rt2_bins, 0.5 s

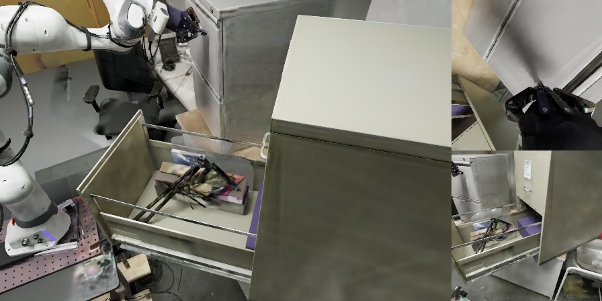R 742 192 572, 85 -2 -53, 45 56 70, 0. Camera 391 -798 1022, 28 64 -71, 91 -41 -1

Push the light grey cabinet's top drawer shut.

0 85 126 115 127 142 130 255
